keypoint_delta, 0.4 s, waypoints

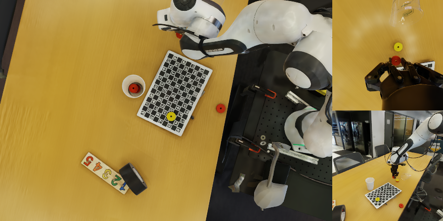R 57 1406 410, 1 100 0, 77 -1 -64, 36. Camera 1473, 0 100 7, 100 0 0

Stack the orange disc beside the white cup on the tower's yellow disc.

R537510521507500492490501506
